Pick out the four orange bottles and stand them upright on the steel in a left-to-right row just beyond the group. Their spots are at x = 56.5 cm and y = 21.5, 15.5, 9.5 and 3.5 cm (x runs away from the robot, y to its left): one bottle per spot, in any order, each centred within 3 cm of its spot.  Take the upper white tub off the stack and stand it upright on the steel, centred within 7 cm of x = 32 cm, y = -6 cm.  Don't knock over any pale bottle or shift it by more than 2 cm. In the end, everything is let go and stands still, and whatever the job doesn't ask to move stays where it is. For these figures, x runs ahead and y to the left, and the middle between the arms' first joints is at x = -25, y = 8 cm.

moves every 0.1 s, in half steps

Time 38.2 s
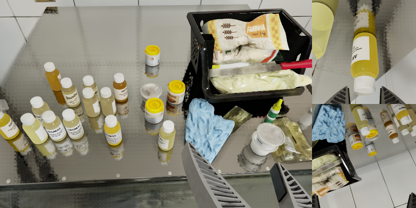C549 R529563287492539592405470504118e598575175 L403612343467572561413501451041e397494236

L501516498
L501512498
L498506499498500499475
L498504499498500499475
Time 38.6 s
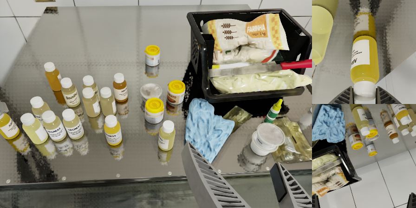C549 R529563287492539592405470504118e598575175 L403613343467572561413501451029e398494237

L500504500500500500488
L501502498500500500488
L499502497500500500488
L499490497
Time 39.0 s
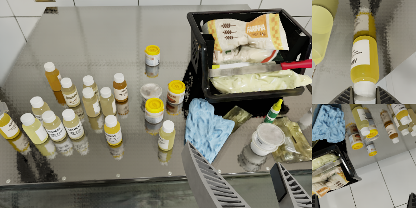C549 R529563287492539592405470504118e598575175 L403613343467572561413501452029e398494237

L501478498
L500470500
L500468500
L500466500
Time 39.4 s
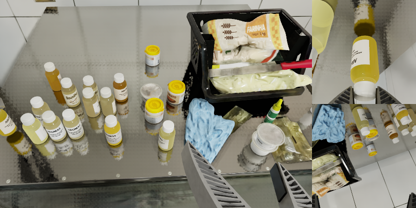C549 R529563287492539592405470504118e598575175 L403608343467572561412500452029e397492234

L500466500
L503476499
L503476499
L501472498
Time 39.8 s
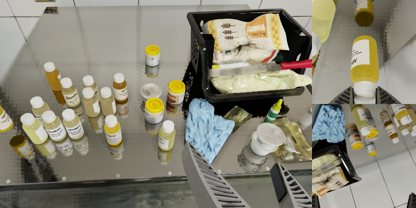C549 R529563287492539592405470504118e598575175 L403604343467572561412500452029e396490231

L500466500
L502466501
L503466499
L503466499
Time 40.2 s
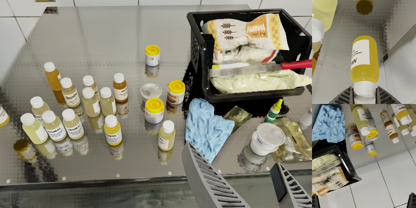C549 R529563287492539592405470504118e598575175 L403597343467572561412500452029e396489228

L501476498
L500488500
L501496498
hold
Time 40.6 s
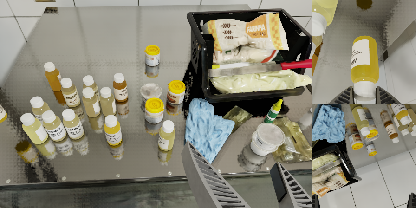C549 R529563287492539592405470504118e598575175 L403595343467572561412500452029e396488227

hold
hold
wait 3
L504498506e503502503
L514492523500504500490e507504510
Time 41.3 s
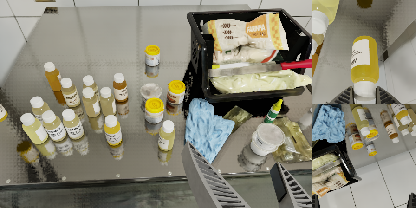C549 R529563287492539592405470504118e598575175 L404594344467572561412501452029e396488228

L524488545502510501490e514508519
L537484566504514502490e518514530
L548478584505518502490e523520538
L555478594505520504490e526526544
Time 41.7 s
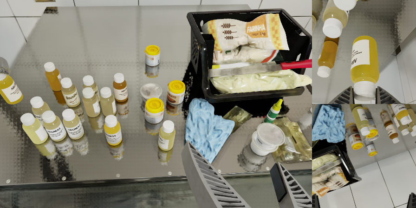C549 R529563287492539592405470504118e598575175 L412589358473570566408502461029e399491233

L559478596503522503490e531530549
L562482597503524503490e533534549
L562486593503524503490e535540550
L560492583501522503490e537544551
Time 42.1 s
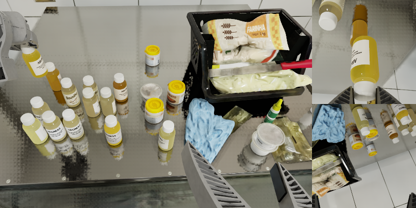C549 R529563287492539592405470504118e598575175 L425584377483568572403501476029e406497242

L553498573498520504490e537546549
L546506564497518503490e536550546
L538516552495514502490e536550542
L531522540495512502490e532548536
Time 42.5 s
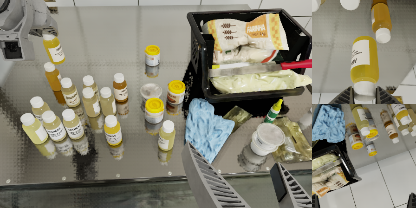C549 R529563287492539592405470504118e598575175 L434583389491569572401500488029e412506250

L524526530496512500490e528544530
L515528520494508499490e524538526
L510524513494506499490e522534520
L508524508496504500490e517528516
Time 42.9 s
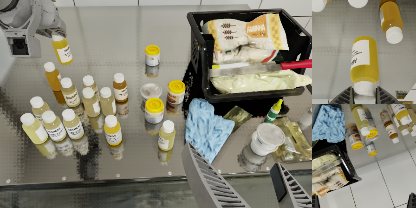C549 R529563287492539592405470504118e598575175 L437587393496571570400501493029e417513255

L503516503e511518509
L504508502e507510505
L499504502
L499504502
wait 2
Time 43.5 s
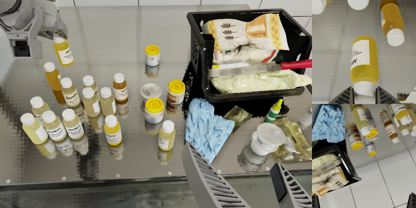C549 R529563287492539592405470504118e598575175 L437588393496572569400501493029e417514255

hold
L500512500
L500524500
L499530502
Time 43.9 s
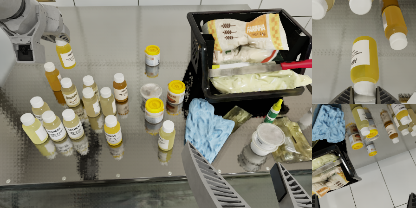C549 R529563287492539592405470504118e598575175 L438591393496572569400501494029e417515256

L495530502
L495532502
L495532502
L497532503
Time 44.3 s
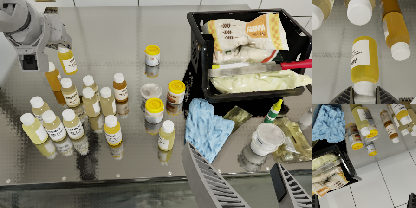C549 R529563287492539592405470504118e598575175 L438597393496572569400501494029e416516257

L497528501
L496528500
L495530502
L495532502
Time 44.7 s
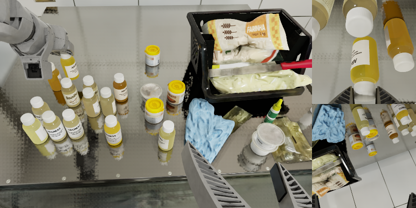C549 R529563287492539592405470504118e598575175 L438603393496572569400501494029e415518258

L495532502
L495532502
L496532500
L497530501
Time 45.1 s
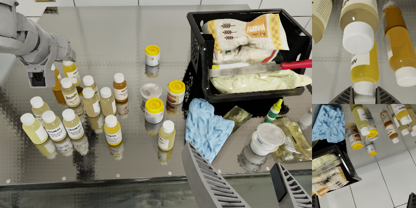C549 R529563287492539592405470504118e598575175 L438609393496572569400501494029e414520259

L497528503
L495518502
L497514501
L497512501
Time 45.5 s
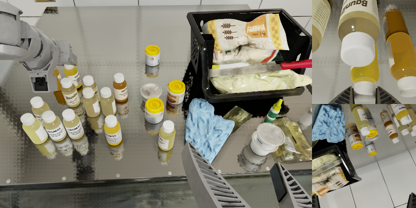C549 R529563287492539592405470504118e598575175 L438612393496572569400501494029e414521259

L496510500500500500515
L495504502500500500515
L495500502500500500511
L495502502
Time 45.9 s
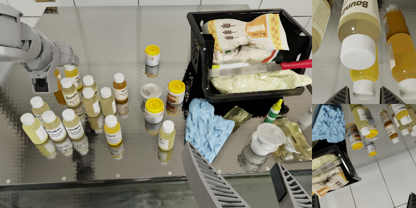C549 R529563287492539592405470504118e598575175 L438613393497572570400501494041e414521260

L496504500
L496504500
hold
L498488499
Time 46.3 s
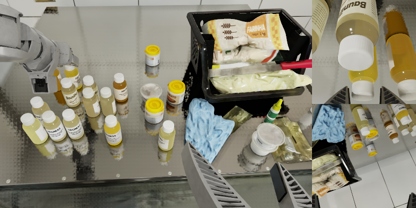C549 R529563287492539592405470504118e598575175 L438613393496572569400501494041e414521259

L498476499
L500468500
L502464501
L504464502
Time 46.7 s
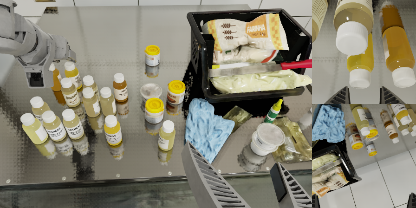C549 R529563287492539592405470504118e598575175 L436608393496572569400500494041e414520259

L504466500
L505476498
L505486498
L505494498
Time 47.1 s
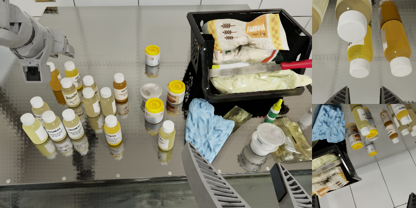C549 R529563287492539592405470504118e598575175 L436605393496572569400500494041e414518258

L505496498
L507496499
L507498499
L505498498
hold
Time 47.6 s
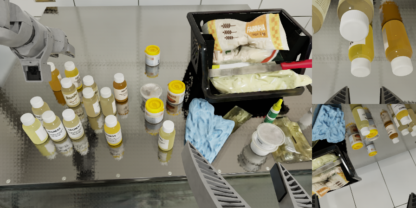C549 R529563287492539592405470504118e598575175 L437604393496572569400500494041e414518258

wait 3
L503500499e502500501
L510500493499502502500e499494497
L520502485501506503500e492488494
L531502474501510503500e483480488
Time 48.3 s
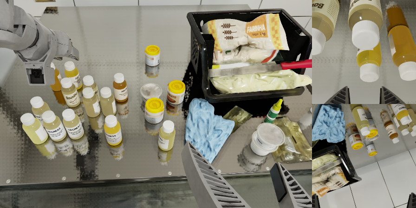C549 R529563287492539592405470504118e598575175 L441605390498573569400500497041e413516257

L536498468504512502500e478474486
L544496460504514502500e473470482
L550494450504516502500e472468479
L557492440504518502500e469466476
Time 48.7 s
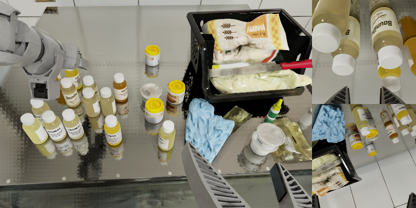C549 R529563287492539592405470504118e598575175 L451606380505572569400499508041e408511253

L564490430504520502500e469464471
L566488420504520500500e467464470
L565486415507520499500e466466468
L564486412507522499500e467468466
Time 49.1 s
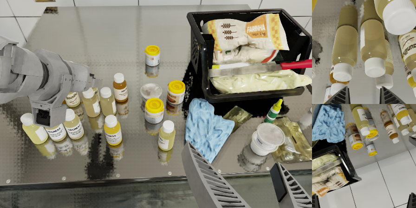C549 R529563287492539592405470504118e598575175 L465605363515570570403499522041e402504247

L561486411505522498500e471470467
L556484413504520495500e472474470
L550484419504516495500e475478472
L540486433503514497500e481484479
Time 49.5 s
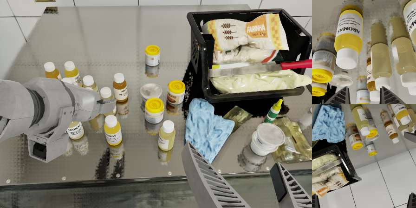C549 R529563287492539592405470504118e598575175 L476604345526569568406500535041e397499242

L528490451503510497500e486488483
L516490472503506499500e491494490
L508492492e495498496
L502496501
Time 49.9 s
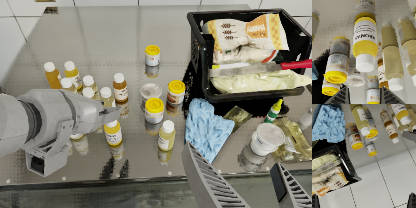C549 R529563287492539592405470504118e598575175 L479602339529568568408501538041e395498240

hold
hold
L498498504
L498498504
hold
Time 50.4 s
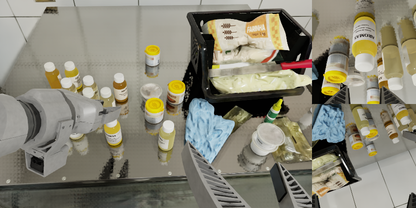C549 R529563287492539592405470504118e598575175 L479602340529567568408501538041e395498240

hold
hold
L500512500
L500524500
L501532498
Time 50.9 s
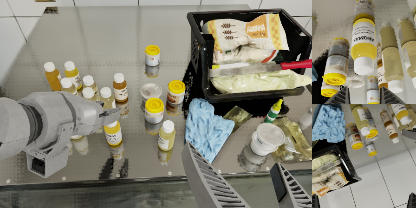C549 R529563287492539592405470504118e598575175 L479604340529567568408500539041e395499241

L501534498
L501522498
L500520500
L500526500
